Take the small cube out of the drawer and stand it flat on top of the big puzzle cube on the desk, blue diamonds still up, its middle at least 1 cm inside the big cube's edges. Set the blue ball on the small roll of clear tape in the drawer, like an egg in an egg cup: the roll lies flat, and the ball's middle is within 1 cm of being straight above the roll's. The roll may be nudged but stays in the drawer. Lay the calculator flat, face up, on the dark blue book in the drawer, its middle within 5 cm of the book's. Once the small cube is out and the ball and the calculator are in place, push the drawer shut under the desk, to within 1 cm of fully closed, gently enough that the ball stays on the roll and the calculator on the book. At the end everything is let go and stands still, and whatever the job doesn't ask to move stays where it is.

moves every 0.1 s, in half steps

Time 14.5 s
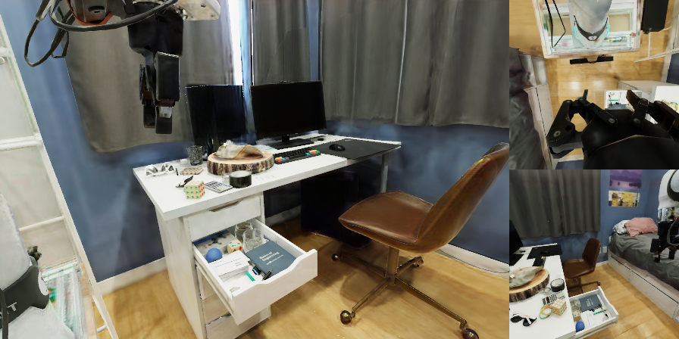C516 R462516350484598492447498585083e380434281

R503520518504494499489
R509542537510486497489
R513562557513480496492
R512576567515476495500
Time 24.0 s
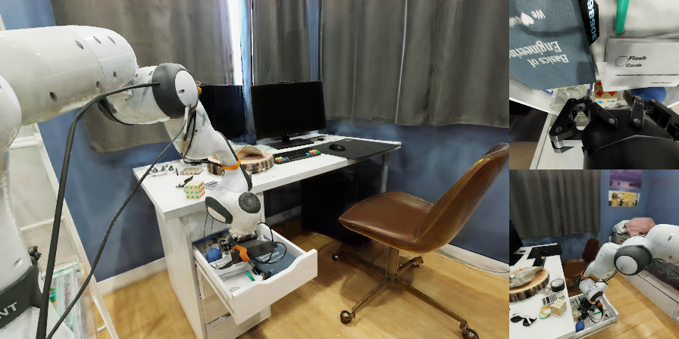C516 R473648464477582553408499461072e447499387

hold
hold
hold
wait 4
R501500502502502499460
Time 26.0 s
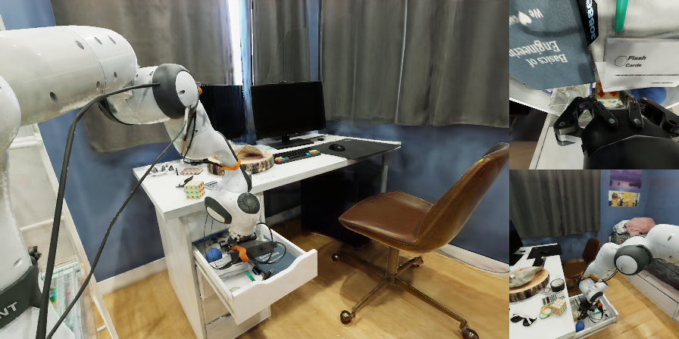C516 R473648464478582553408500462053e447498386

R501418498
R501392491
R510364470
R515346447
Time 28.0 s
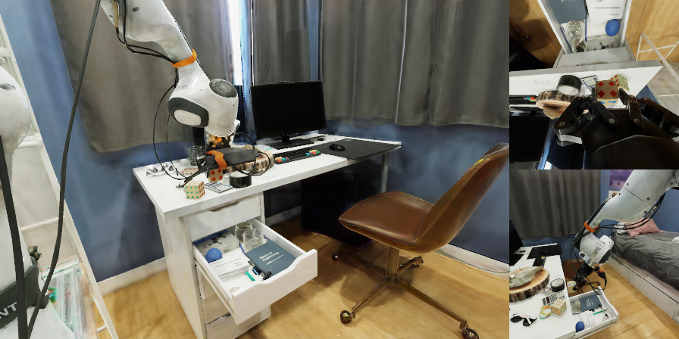C516 R463567462477580555409501459053e432436359

R428468512492504502490
R434484516492504502490
R441492518494504502490
R446496523494504502490
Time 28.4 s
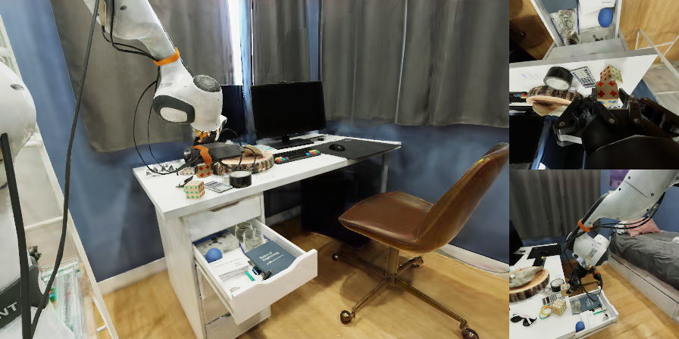C516 R451564466476581554409500459053e428435358

R452496527
R460500527
R472504519
R480506517
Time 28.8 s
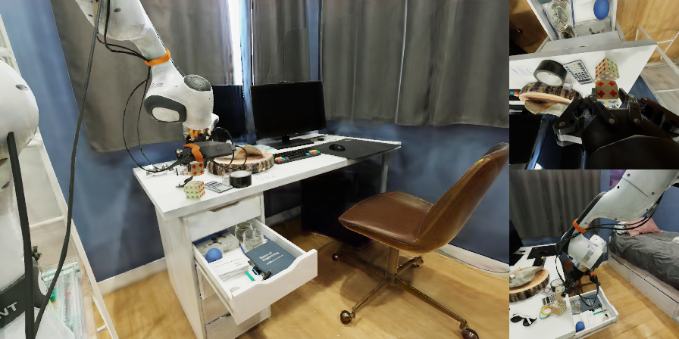C516 R445563470476581554409500459053e426435359

R483508514
R484506515
R484506515
R481506514e501508510
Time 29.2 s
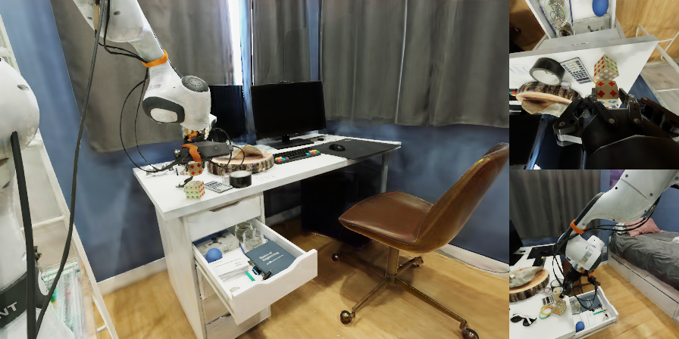C516 R442564472476581554409500459053e425436360

R481506514e501508510
R483506514
R492506509
R499504504
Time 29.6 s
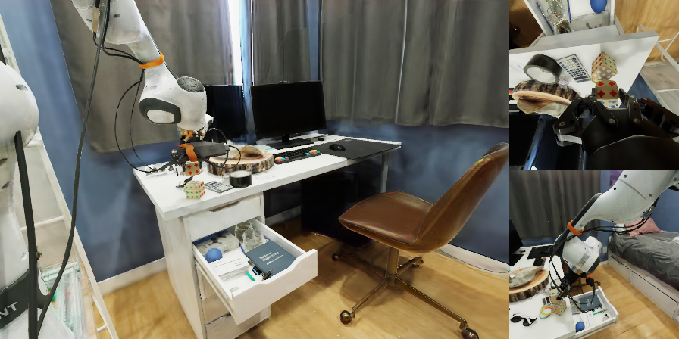C516 R440564473477581553409500459053e425436361

R502504501
R504504501
R502504501
hold
hold
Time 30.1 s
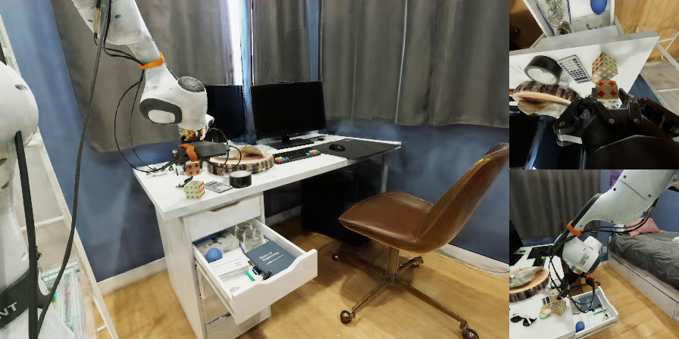C516 R440564474477582553408500460053e425437361

hold
hold
hold
hold
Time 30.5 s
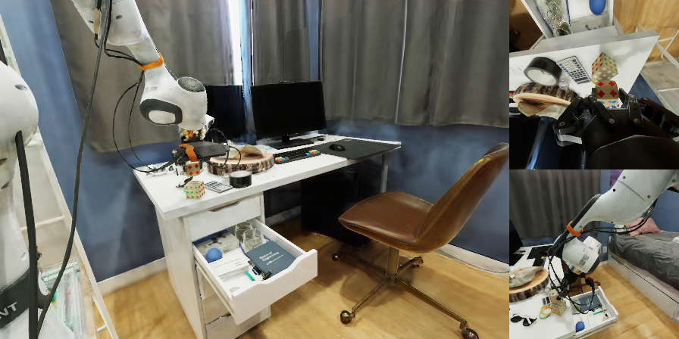C516 R440565474477582552408499461053e425437362

hold
R499512498
R498522499
R497526497
R498528499
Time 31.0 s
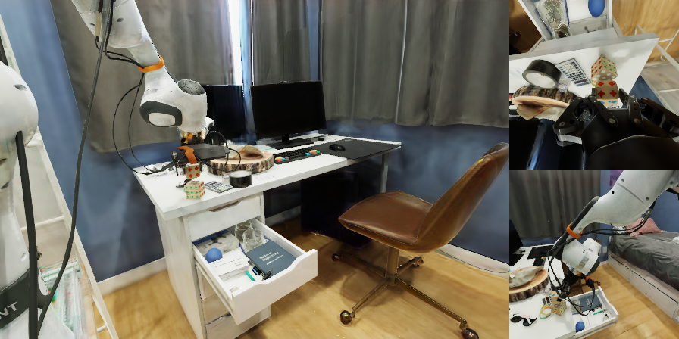C516 R440567473477583551408498461053e426438363

R498524501
R499520502
R501514504
R501514504
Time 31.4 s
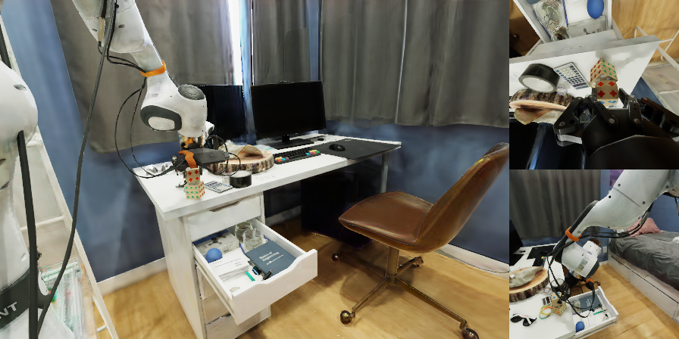C516 R439570473477583551408498462053e426439365

R501516504
R501516504
R501512504
R501506504
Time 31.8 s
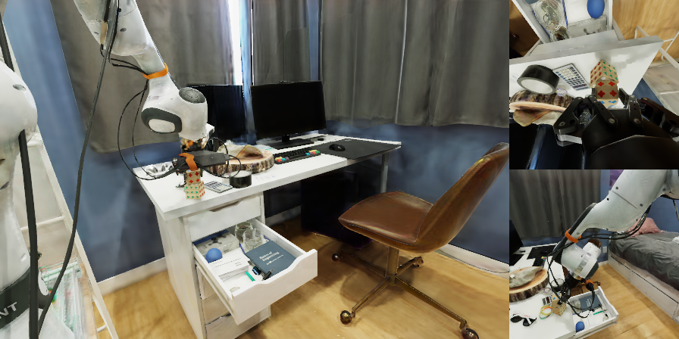C516 R440572473477583551408498462053e426440366

R501504502
R500504500
R499504498
R499504498
